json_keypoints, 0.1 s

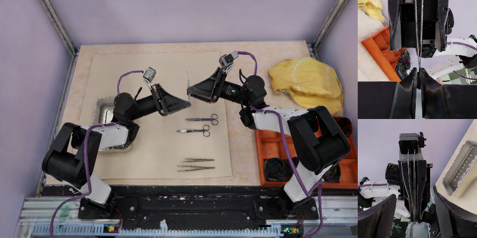R 328 12 255, 30 94 14, 41 0 -91, 57. L 289 34 239, 32 -94 14, -41 -1 91, 3. Camera -162 27 960, 48 3 -88, 1 -100 -3
{"right": {"points": [291.7, -101.2, 237.8, 311.9, 11.9, 289.6, 343.7, 12.1, 219.6]}, "left": {"points": [251.0, 146.5, 222.8, 284.2, 33.7, 249.4, 293.6, 33.9, 228.8]}}

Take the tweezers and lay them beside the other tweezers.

{"right": {"points": [290.4, -101.7, 237.4, 310.2, 11.6, 289.2, 341.9, 11.9, 218.2]}, "left": {"points": [251.1, 146.6, 221.5, 285.1, 33.7, 246.2, 293.2, 33.9, 228.0]}}
